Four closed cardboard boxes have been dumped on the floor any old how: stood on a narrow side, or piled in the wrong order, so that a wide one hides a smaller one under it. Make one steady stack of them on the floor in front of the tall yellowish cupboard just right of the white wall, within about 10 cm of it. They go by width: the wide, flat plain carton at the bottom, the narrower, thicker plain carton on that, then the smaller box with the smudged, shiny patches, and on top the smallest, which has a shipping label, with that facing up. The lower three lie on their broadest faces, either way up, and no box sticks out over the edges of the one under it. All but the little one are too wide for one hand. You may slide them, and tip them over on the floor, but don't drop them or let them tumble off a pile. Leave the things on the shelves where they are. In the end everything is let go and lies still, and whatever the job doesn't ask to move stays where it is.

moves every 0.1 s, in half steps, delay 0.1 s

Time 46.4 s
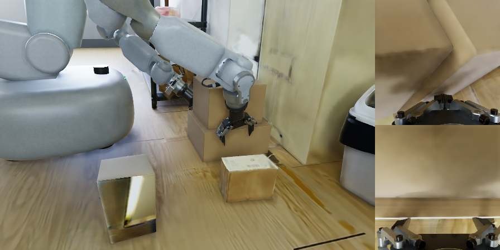C524 R547611456515590540592473527098e458497414 L533609510578560480445580525000e409521572

R506492470 L489494518
R506484460 L485490519e495496534
R484482444498510499500 L479482515e491494541
R462484438499516498500 L477474517
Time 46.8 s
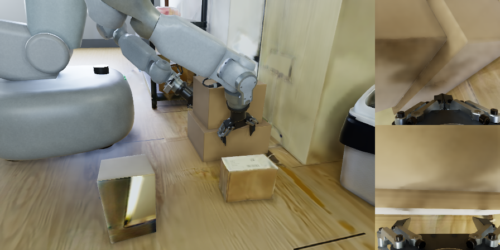C524 R547608452517590541593472524098e455496410 L530608514578559480445580524000e407521577

R454494440499514498500 L478478513
R454492447501514498500 L482484506
R449492449501518496500 L486490505
R439498442499520498500 L488492507
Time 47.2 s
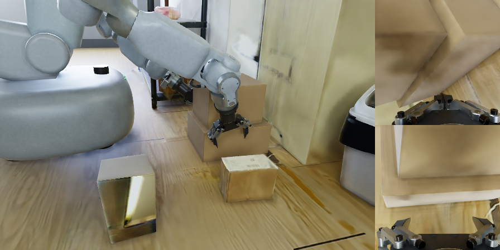C524 R537608443523589540595470512098e445494398 L527604516578559479446580524000e405520583

R458496456499512498500 L490496506
R461490461499510498500 L493498502
R452490456501516498500 L496500501
R434494443499516498500e439464451 L497504503
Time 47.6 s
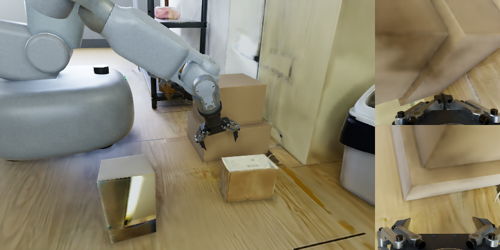C524 R527607437528588538595469502098e435489389 L527603516578559479446580524000e404520584

R459492458499510498500e457474466 L497504503
R464484466499510498500 L497504503
R456478462501512498500 L497504503
R433482449498512499500
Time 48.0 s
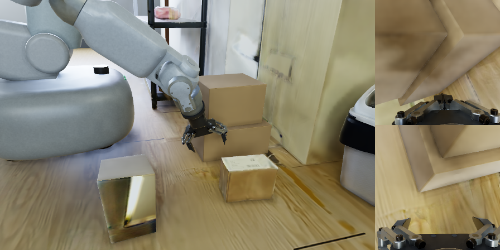C524 R517605430532587536595468494098e426482382 L526603516578559479446580524000e404520584

R463484461496508499500
R461478467498504499500
R455470466501506498500
R436472452496506499500 Le509496506
